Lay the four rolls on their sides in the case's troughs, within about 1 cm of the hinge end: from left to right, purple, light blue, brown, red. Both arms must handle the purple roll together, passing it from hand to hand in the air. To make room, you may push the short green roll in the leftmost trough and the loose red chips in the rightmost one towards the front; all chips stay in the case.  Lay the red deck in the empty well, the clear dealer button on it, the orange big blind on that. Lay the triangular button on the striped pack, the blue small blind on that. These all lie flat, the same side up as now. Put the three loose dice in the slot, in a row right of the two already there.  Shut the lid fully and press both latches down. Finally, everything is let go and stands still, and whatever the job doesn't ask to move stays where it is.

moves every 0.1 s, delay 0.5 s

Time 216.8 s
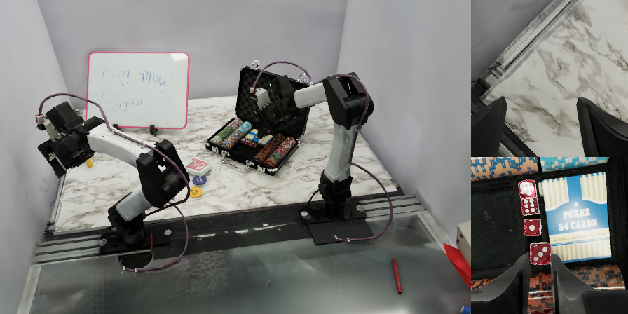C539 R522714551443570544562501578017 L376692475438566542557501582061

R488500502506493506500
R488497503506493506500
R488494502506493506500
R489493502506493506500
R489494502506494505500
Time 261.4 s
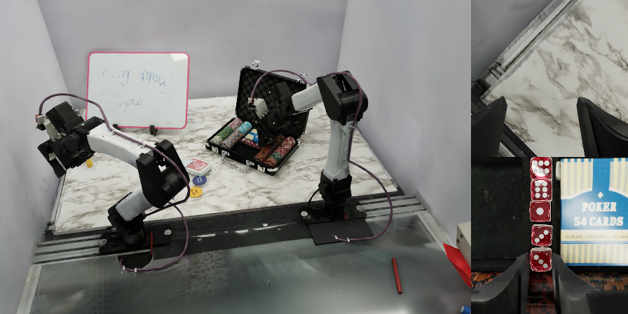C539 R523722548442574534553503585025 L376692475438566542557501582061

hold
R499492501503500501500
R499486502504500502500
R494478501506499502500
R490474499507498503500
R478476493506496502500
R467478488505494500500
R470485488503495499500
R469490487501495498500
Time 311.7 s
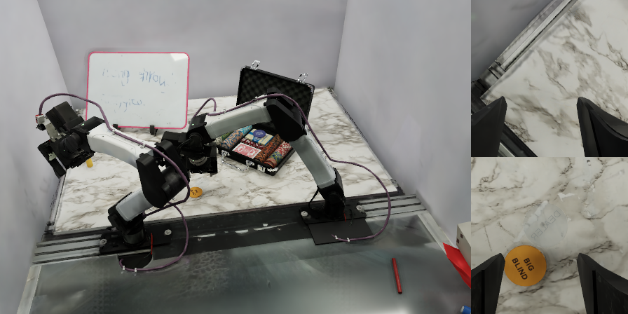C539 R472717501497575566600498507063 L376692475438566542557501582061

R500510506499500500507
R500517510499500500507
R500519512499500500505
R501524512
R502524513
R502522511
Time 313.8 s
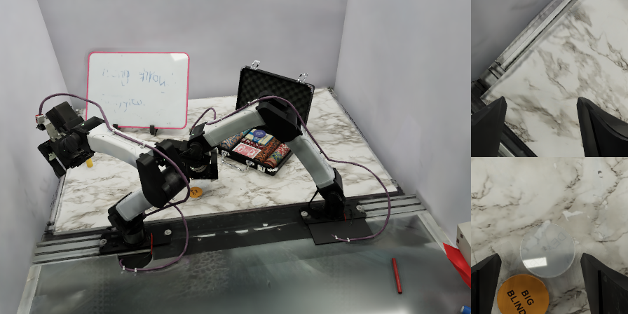C539 R471727505497573568600498507070 L376692475438566542557501582061

R502504500
R499502498
R499502497
R499501497
R500501498
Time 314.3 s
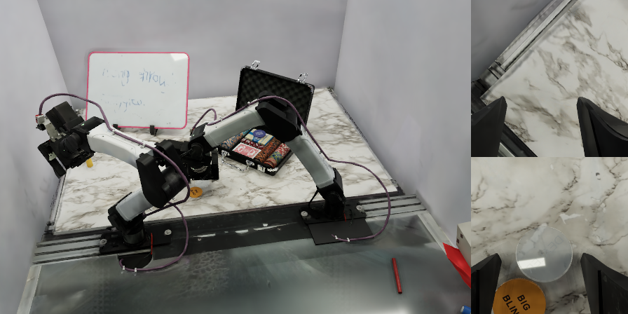C539 R472729506498573568600497507070 L376692475438566542557501582061

hold
hold
hold
hold
hold
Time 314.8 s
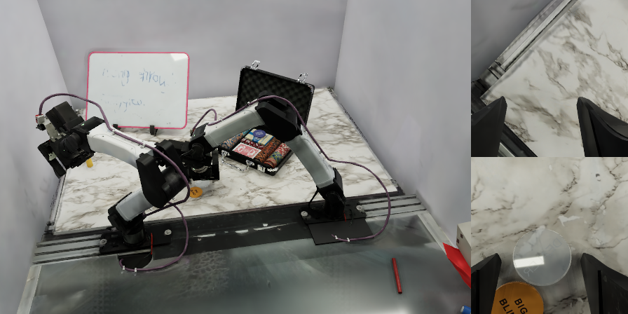C539 R472729506497574567600497507070 L376692475438566542557501582061

R500499500500500501494 L515504502500508500508
R500499500500500501494 L529508504500516500508
R500499500500500501488 L528509503499515499506
R500498500500500500488 L537514505498520498500
R501498500500500500488 L542518507497523497500
R501498500500500500488 L536519505497519496500
R501498500500500500488 L540520504496521496500
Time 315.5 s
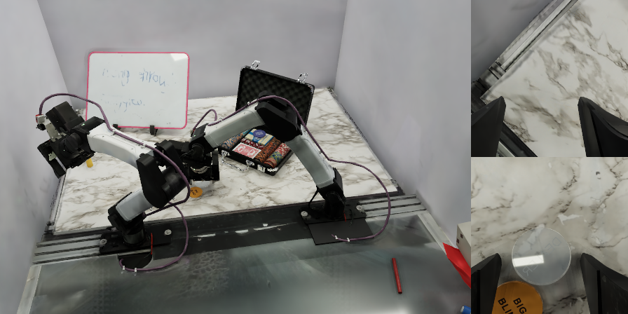C539 R472730506497575567600497508067 L377692475438565543558501582066

R501498500500500500488 L541517505497522497500
R501498500500500500494 L534516504497518497500
R501493500500500500494 L540520504497521496500
R501487500500500501494 L541519503497522497500
R501488499500500501504 L534518502496518497500
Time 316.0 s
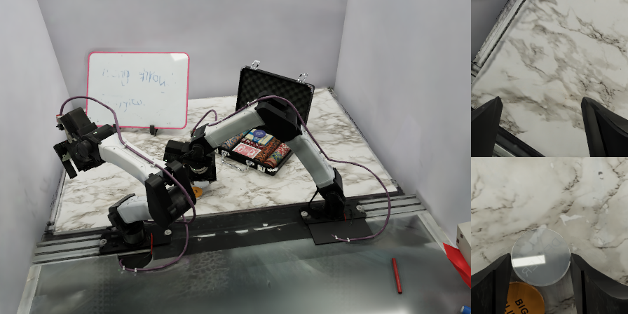C539 R472730506497574567600498508050 L388694477447564556574502568069

R505482502500498501500 L539519502496520497500
R509476505501497501500 L540519502496520497500
R507478505501497502500 L531517500496516497500
R512477514501493502500 L534518499496516497500
R518479520501489502500 L533518499496515498500
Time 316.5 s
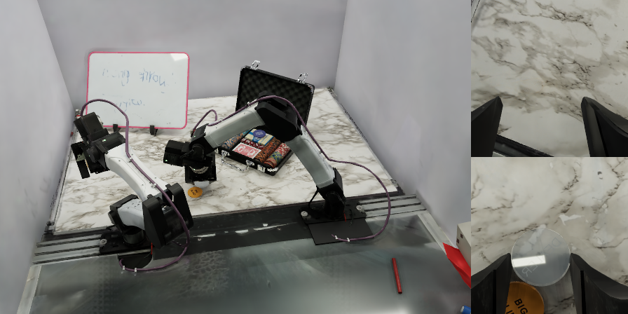C539 R472730506497575567600497508049 L401697480461564567588502548069

R514484518500490501500 L528517499496512498500
R511482524501487504500 L528516498496512498500
R506483527501483506500 L523516498496509499500
R510488525501483504500 L523516499497509499500
R510485530501481505500 L528516500497513499500
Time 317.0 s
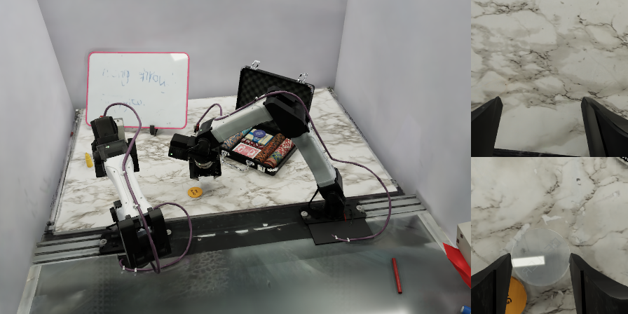C539 R478725507496575566599495512049 L414700483481564574597502523069

R506482534502479507500 L526514502498511499500
R505485528502480507500 L522512503499509500500
R507484531503479506500 L527512505500512500500
R505483531503477507500 L527513507500511500500
R504484528503478506500 L524512508500510500500
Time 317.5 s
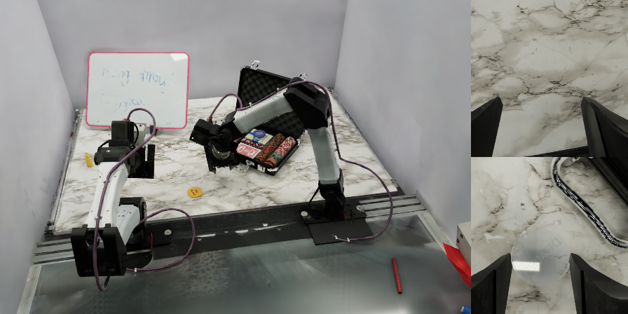C539 R490723516489577563596493526049 L428705483502567574600501497069

R507483531503477507500 L528512508500512499500
R507482533503476507500 L530510509500513499500
R505485528503477506500 L528509509501512499500
R506486529504478506500 L534510509500515499500
R503488525504478506500 L535511509501516498500
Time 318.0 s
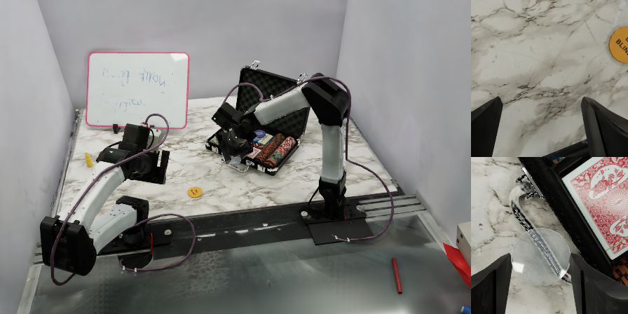C539 R500721526477578557590494544049 L439709483517568571597501476069

R499489519504481506500 L531509507501515498500
R495490516504485507500 L530508506502515498500
R491492512505488507500 L527505505502514498500
R489493511505490507500 L527505505502514498500
R489493511505492507500 L523506503501512499500
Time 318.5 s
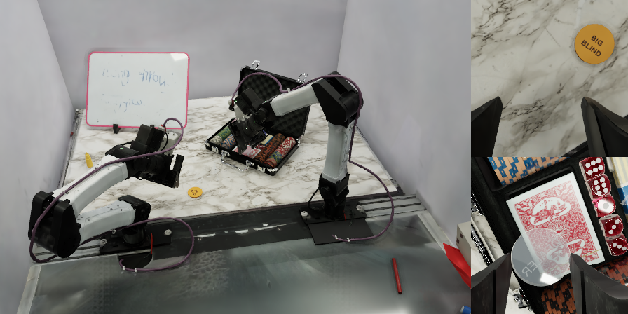C539 R509719537465580550580497560049 L450712486529569566591501459069

R490492512505495507500 L520505502501511499500
R490493512505496506500 L515504501502509499500
R489496510504497506500 L510503500501507499500
R488498510504497506500 L507502500501505499500
R489501509504498505500 L505502499501504499500
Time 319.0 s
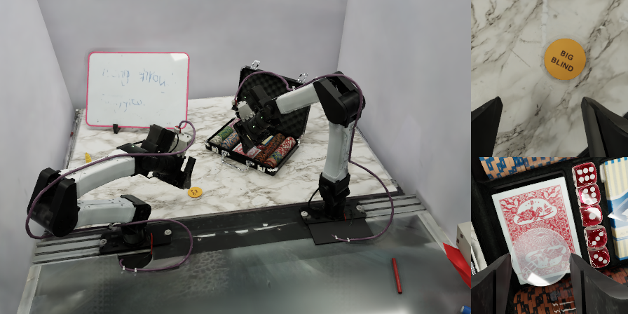C539 R512720540458580544571498571049 L459715488539570560584500446069

R489503509504498505500 L504503499
R489503509504498505500 L503503498
R489501510503498505500 L502503498
R489499510503499505500 L502502498
R489497510503499505500
